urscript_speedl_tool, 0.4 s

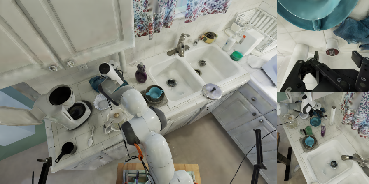R -232 929 714, -6 85 52, -97 7 -23, 75. Camera 1205, -1 86 51, 100 1 0

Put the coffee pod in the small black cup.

speedl(in_tool([-0.023, 0.001, 0.016, -0.04, -0.06, 0.08]), a=5)
rq_move(24)
